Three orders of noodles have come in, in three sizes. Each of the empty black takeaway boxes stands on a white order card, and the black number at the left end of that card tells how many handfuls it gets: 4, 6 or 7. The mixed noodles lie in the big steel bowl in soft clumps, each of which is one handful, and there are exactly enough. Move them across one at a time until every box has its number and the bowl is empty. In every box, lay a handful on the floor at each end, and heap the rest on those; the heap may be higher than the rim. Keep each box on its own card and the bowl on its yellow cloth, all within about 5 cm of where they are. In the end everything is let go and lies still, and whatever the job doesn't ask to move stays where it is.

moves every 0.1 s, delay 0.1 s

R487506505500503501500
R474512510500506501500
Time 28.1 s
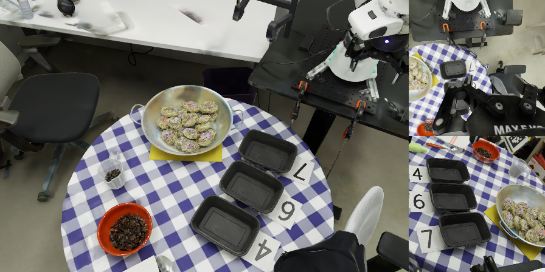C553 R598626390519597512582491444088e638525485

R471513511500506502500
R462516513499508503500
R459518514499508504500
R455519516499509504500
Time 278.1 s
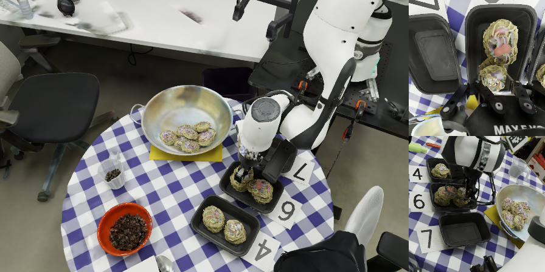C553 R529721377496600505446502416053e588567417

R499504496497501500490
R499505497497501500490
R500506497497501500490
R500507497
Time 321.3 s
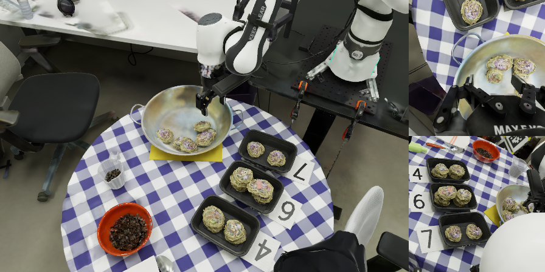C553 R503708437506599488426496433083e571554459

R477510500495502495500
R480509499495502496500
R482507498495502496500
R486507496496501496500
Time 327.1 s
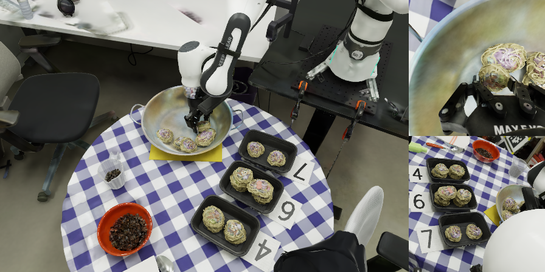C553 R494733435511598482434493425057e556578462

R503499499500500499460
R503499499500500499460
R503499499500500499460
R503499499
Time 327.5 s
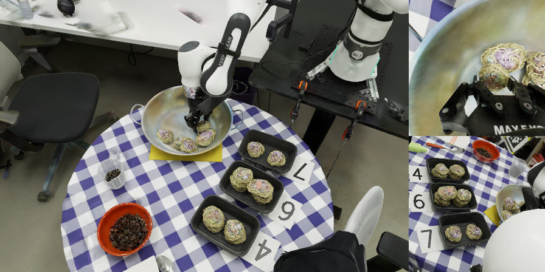C553 R494733435511598482434493425056e557577462

R503499499
R503499499
R503499499
R502494500
R502490500
R500472503501499500490
R498454507502498501490
R498432509507494504490
R501416510512490507490
R505408510515488509490
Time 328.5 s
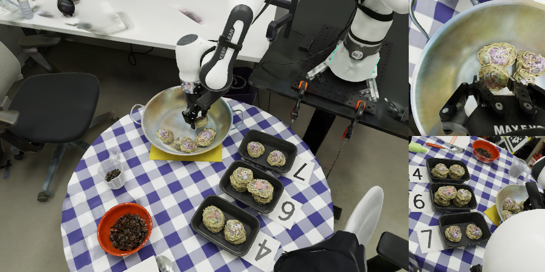C553 R491724435509598484437493422056e560572461

R510429506512491507490
R513429505512491507490
R513453508509494505490
R510470511506497503490
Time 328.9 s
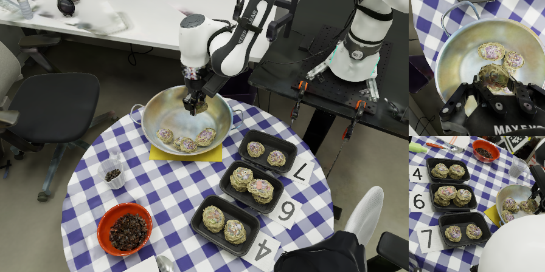C553 R491703435502600496447497415056e570557456

R509483510504500501490
R506491510
R503494509
R502493507
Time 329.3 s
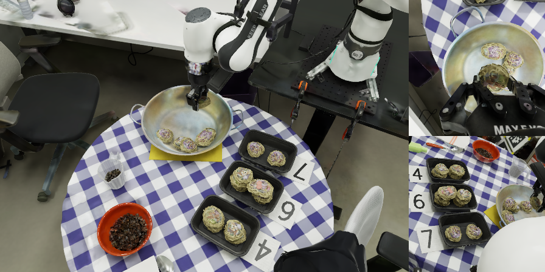C553 R493699436500600499449500414056e574552455

R501493504
R501493502
R502495500
R501498500
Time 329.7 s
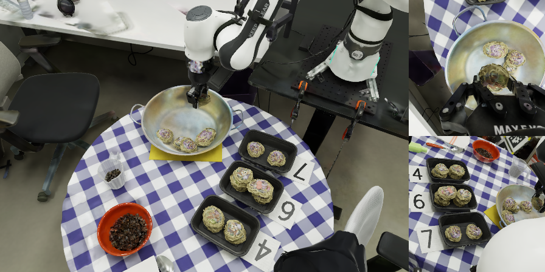C553 R493697437500600501448500414056e575551454

hold
hold
R499502500
hold
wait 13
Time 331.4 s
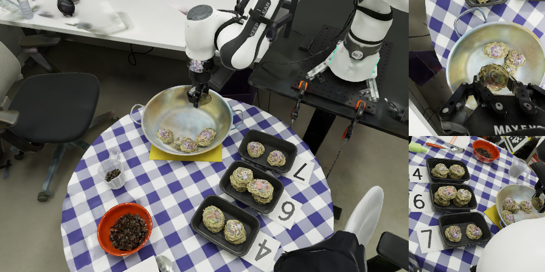C553 R494697438500600501448501414056e575551454

hold
hold
hold
hold
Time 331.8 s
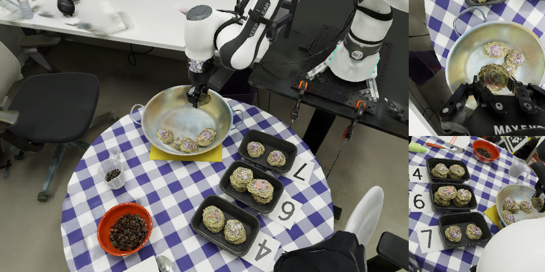C553 R493698437500600501448501414056e575551454

hold
R514501493500499501490
R527501487501499503490
R531501485502499503490
R539500481502499505490
R543496481503499506490
R547494482503499507490
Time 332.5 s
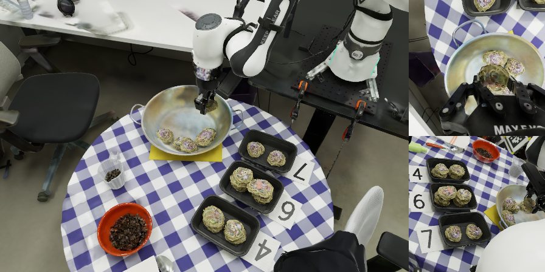C553 R502701431499600503450502413056e578550450

R538492489502500506490
R539491489501500506490
R540491489502500506490
R544492487502499507490
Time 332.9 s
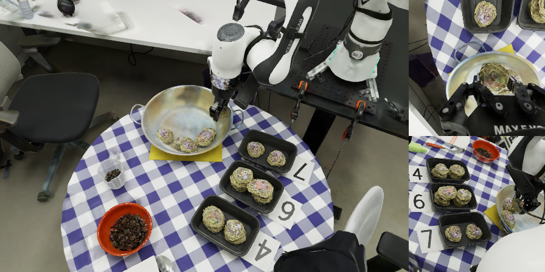C553 R511701426496600506451503413056e582548445

R536492490501499506490
R538492488501499506490
R539492488501500506490
R543492486501500507490
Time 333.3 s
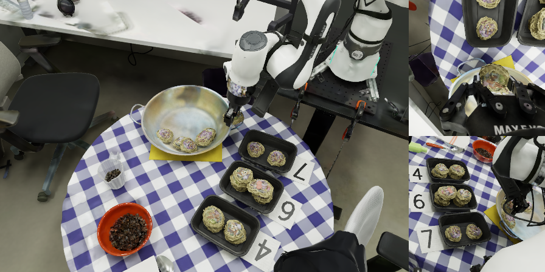C553 R522702421492599509452504412056e589546440

R536492488500500506490
R538493487500499506490
R539493487500499506490
R542494485501499506490
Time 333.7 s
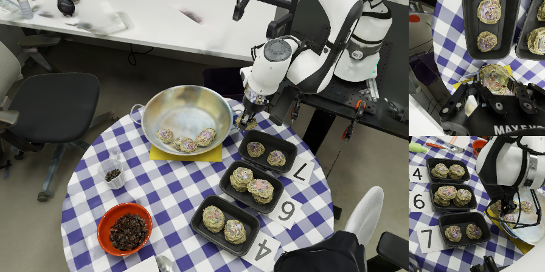C553 R533702415487598513453505412056e597544433

R535494488500499505490
R536497487499499505490
R536500487499499505490
R539504487500499506490
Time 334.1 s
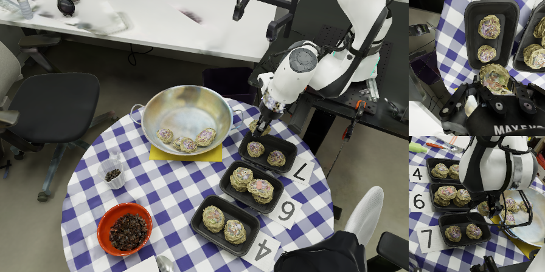C553 R543702410484598515454506411056e605544428

R531504490500500505490
R529513490500499505490
R526520491500499506490
R526527491501499506490
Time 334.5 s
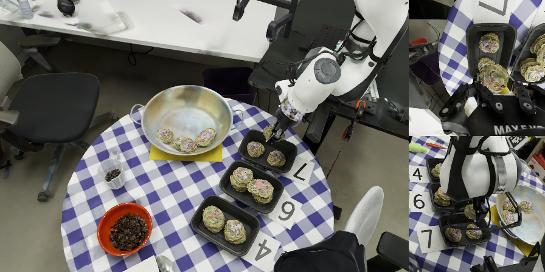C553 R555705404480597517456506410057e614546421

R518522495500500506490
R512529496500500505490
R506533496499501505490
R502535496499501504490
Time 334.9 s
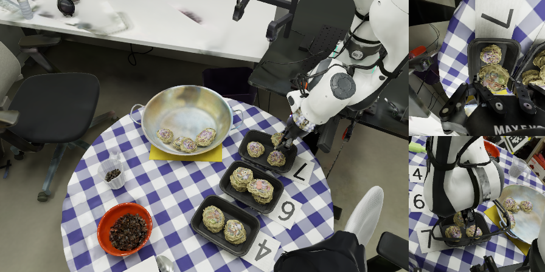C553 R561713403477595519457507410057e619553413

R499528497499501503490
R497526497498501503490
R495522498497501502490
R495520498497501502490
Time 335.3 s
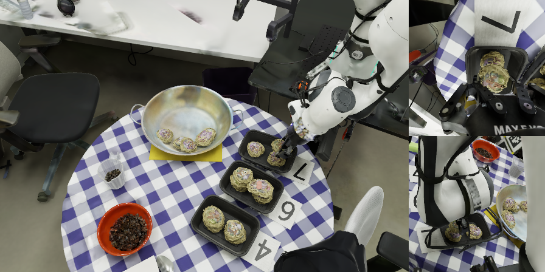C553 R562722403475595520457508410057e620560407

R495516499497501501490
R495513499497501501490
R495511498496502501490
R496510498496502501490
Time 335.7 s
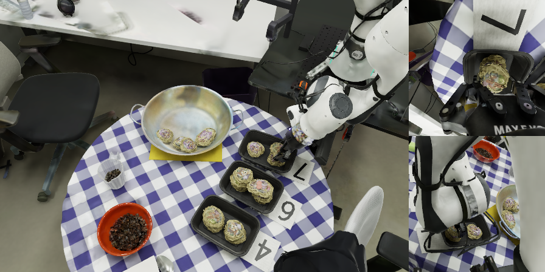C553 R562726403475594521458508410057e619565404

R496508498496502501490
R497505499496502501490
R497502499496501501490
R497502499496501501490
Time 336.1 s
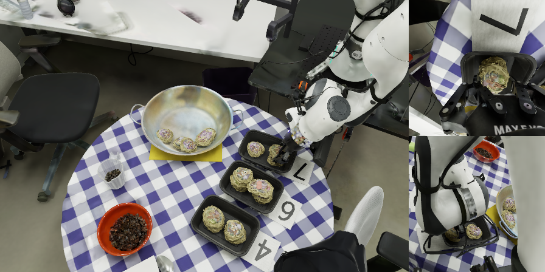C553 R561728403475595521457508410056e618567403

R497503499496501501490
R498504499497502501490
R498505499497502501490
R497504499497502501490
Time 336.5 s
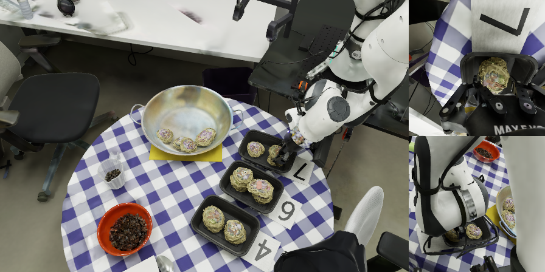C553 R561729403474594520457508410056e618568403

R497502499497501500490
R497500499496501500525
R497499499496501500525
R497499499496501501525
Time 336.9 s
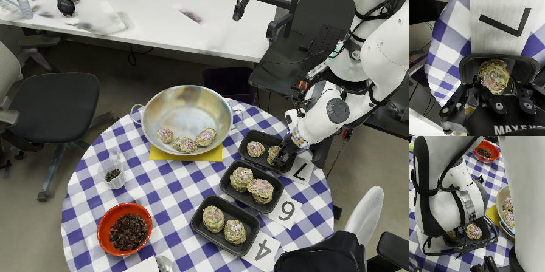C553 R561730403475595520457508410062e618569402

R498498499497501501519
R499499500498501500510
R501499502
R501499502
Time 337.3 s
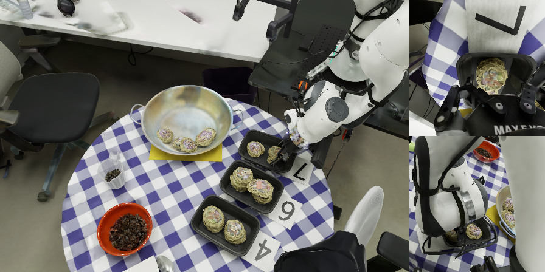C553 R560730402474595519456505411081e617569402

R501499502
R501498502
R501498501
hold
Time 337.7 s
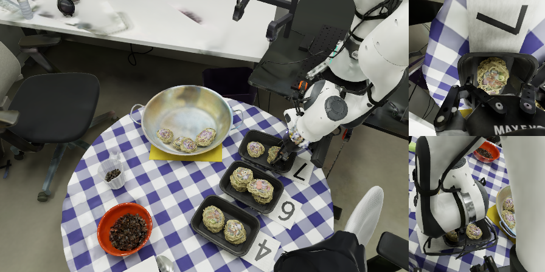C553 R560730403474595518456505410081e617569402

R501498499
R501498499
R501498499
R501498499
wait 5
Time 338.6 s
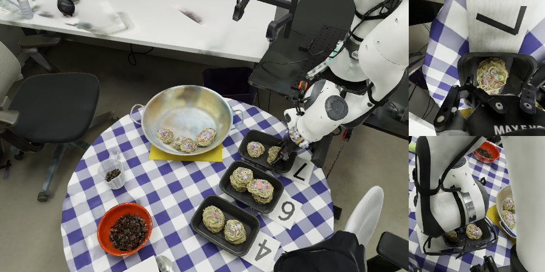C553 R561730402474595518456505410081e617569403

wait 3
R501497500
R502493499
R504486498
R505481497
R506466497
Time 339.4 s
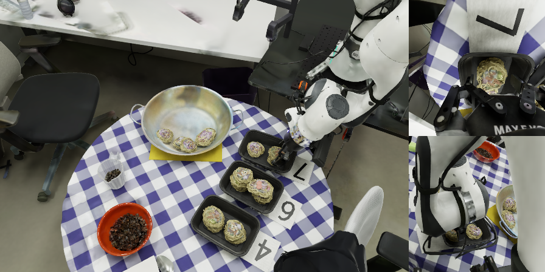C553 R562728401475595517456504410081e618566404

R506453497501500501500
R495440499499501502506
R485431502497501503506
R472444508496502503505
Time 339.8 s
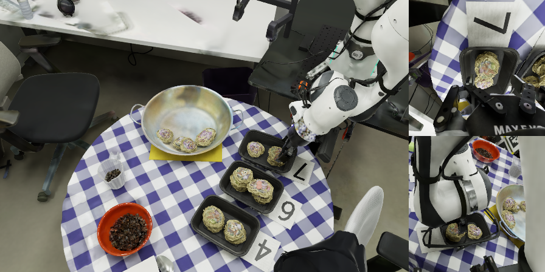C553 R560715399472595515456502410088e621557410

R464460512496502502500
R459476514497502502500
R466488511
R462495509498500502500
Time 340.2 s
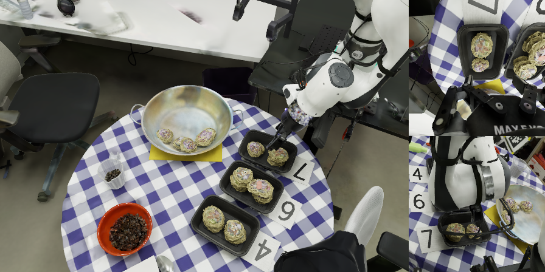C553 R551705402471595512454498411087e620549416

R457500506497499503500
R449502504496499504500
R457504502497499504500
R455507502497499504500
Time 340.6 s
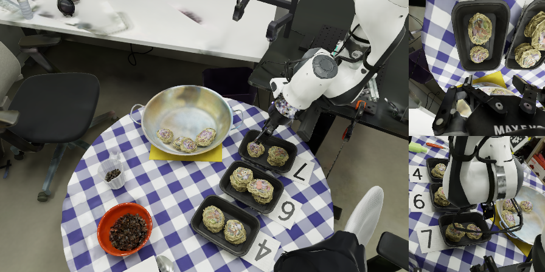C553 R541703406470595511453495412087e614549418

R453510502497498504500
R448513502496498505500
R456512502497498504500
R454513503497498504500
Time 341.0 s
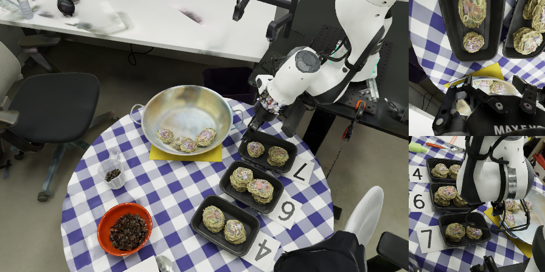C553 R530703408467594507452490413087e605551420

R453513502497498504500
R448514502497498504500
R457513502498498504500
R455514503497499504500
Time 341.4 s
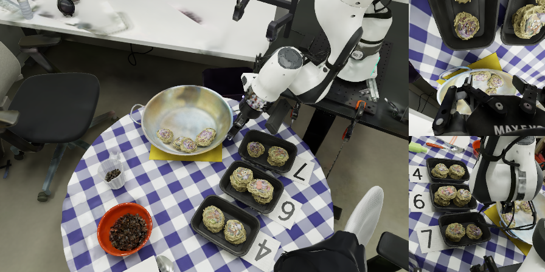C553 R517705411465594505452486413087e595554423

R454514502497499504500
R452515502497498504500
R458514502497498504500
R461515502497498503500
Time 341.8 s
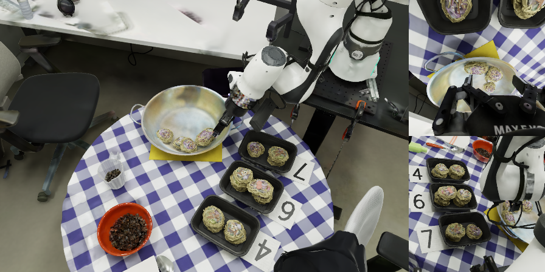C553 R505706414462593502452482414087e588557425

R466515500498498503500
R469514498498498503500
R473513498498498503500
R477513497498497502500
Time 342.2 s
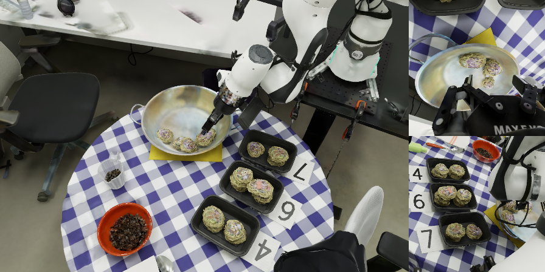C553 R498706415461592501451480415087e582560428

R480513497498497502500
R482513497499498502500
R483512498499498502500
R484512497499498502500
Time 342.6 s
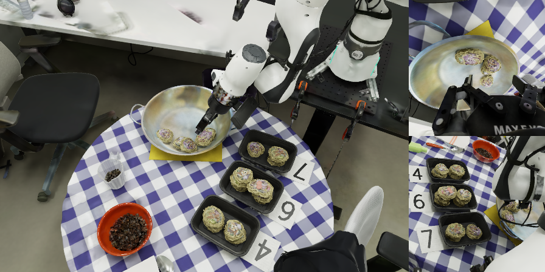C553 R494707416460592500451479415087e580561430

R485513497499497502500
R487512497499497501500
R490512497
R492511496
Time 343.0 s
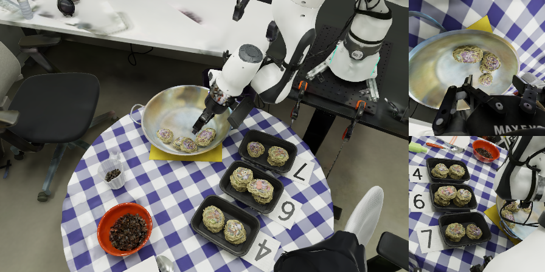C553 R491707416459591499452478415087e578562431

R494511496
R495511495
R496510496
R496508498
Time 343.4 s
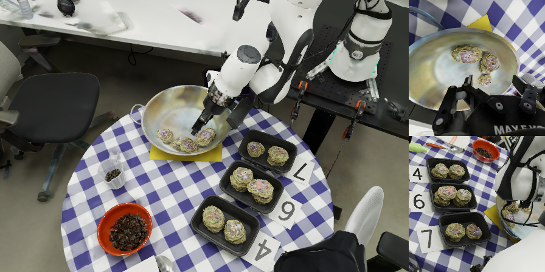C553 R490709416459591498454478414087e577564431

R497505499
R498501499
hold
R501497500
